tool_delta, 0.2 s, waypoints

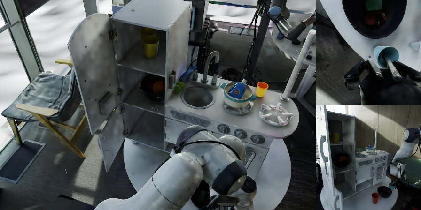R 365 1236 565, 5 99 14, 61 -14 78, 40. Camera 853, 0 69 73, 100 0 0

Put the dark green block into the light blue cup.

R508497437501501498500
